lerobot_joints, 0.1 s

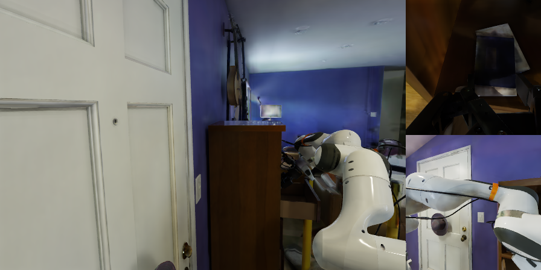R joints -89 45 17 -69 38 102 71, 655 343 -362, -29 71 -65, 92 39 1, 53. Camera -619 115 106, 87 47 -13, 47 -88 -3
{"j1.pos": -88.6, "j2.pos": 44.5, "j3.pos": 17.5, "j4.pos": -69.1, "j5.pos": 37.8, "j6.pos": 101.5, "j7.pos": 70.6, "grip.pos": 60}

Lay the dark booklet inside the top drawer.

{"j1.pos": -89.5, "j2.pos": 43.2, "j3.pos": 17.6, "j4.pos": -68.3, "j5.pos": 37.6, "j6.pos": 98.8, "j7.pos": 71.7, "grip.pos": 15}
